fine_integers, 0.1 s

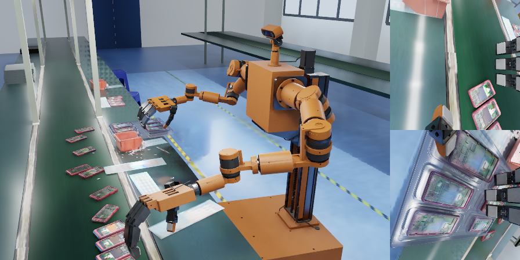R 529 -626 64, 3 -21 -98, -91 40 -11, 87, tips -126 -36 145, -206 -148 119, -164 -167 127, -139 -192 114. L 691 640 118, -23 12 -97, 53 85 -2, 115, tips -129 40 142, -208 171 112, -183 201 109, -152 225 99. Base. Camera 832 1686 872, -22 -91 -34, -97 23 0
52937,-62604,6375,16444,-25534,2872,8719,-12641,-3598,14486,-20584,-14827,11878,-16436,-16674,12716,-13855,-19204,11417,69071,63954,11758,-7942,-27734,-795,11471,-12897,4043,14243,-20767,17096,11178,-18291,20138,10949,-15244,22452,9932,0,0,0

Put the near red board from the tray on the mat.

52944,-62528,8286,16468,-25546,2828,8569,-12637,-3599,14487,-20606,-14845,11883,-16437,-16675,12716,-13827,-19182,11430,69081,63945,11761,-7938,-27745,-809,11449,-12846,4080,14234,-20738,17075,11211,-18323,20164,10928,-15286,22489,9900,2,0,-2
